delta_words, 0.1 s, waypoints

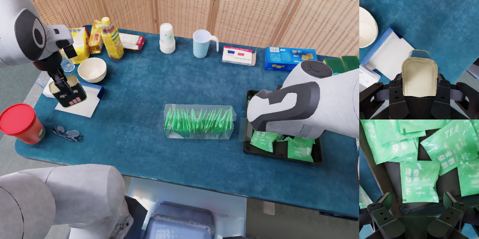R 309 734 340, 0 100 -2, 89 -1 -46, 85. L -365 601 443, 2 100 -4, 49 -4 -87, 45. Camera 810, 0 88 47, 100 0 0

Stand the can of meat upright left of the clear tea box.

R right 6 down 22 away 4 tipaway 1 close 1 L right 80 down 10 near 30 tipaway 3 cw 17 close 40
